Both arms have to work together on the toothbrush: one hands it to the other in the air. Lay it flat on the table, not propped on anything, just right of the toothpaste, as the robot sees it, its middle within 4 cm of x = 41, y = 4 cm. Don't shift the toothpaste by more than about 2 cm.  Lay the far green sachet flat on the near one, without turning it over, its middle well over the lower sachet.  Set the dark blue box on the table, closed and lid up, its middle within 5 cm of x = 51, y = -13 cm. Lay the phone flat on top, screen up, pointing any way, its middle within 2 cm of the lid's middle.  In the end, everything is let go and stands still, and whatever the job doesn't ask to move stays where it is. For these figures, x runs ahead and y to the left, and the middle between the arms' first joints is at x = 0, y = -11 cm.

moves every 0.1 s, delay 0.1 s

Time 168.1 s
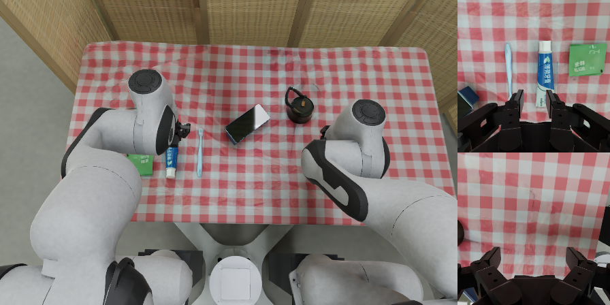C573 R573735317500600500504500400085e572606221 L455728332500600500400500502030e448606230

L501498500
hold
hold
hold
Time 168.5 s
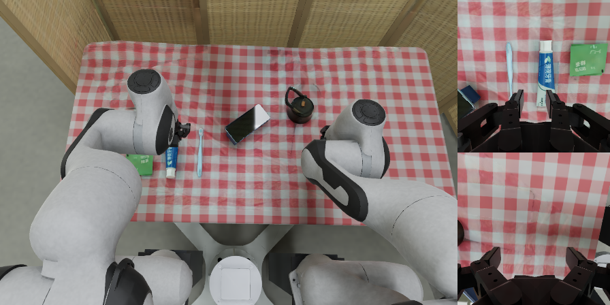C573 R573735317500600500504500400085e572606221 L455728332500600500400500502030e448606230

hold
hold
hold
hold
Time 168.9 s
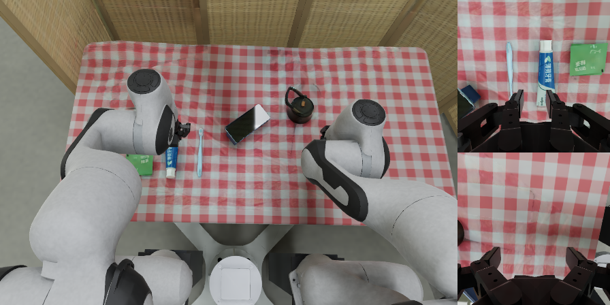C573 R573735317500600500504500400085e572606221 L455728332500600500400500502030e448606230

hold
hold
hold
hold
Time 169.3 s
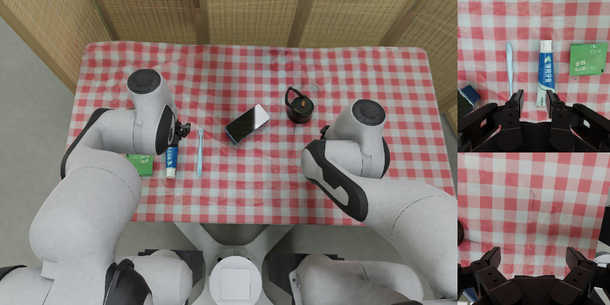C573 R573735317500600500504500400085e572606221 L455728332500600500400500502030e448606230

hold
hold
hold
hold
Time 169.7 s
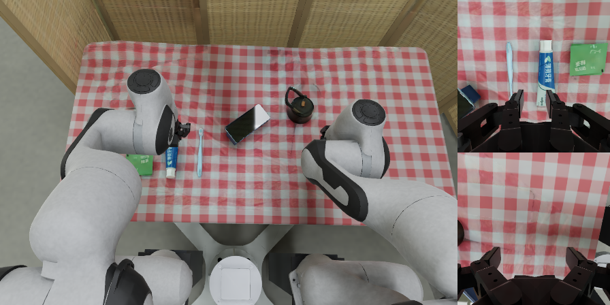C573 R573735317500600500504500400085e572606221 L455728332500600500400500502030e448606230

done
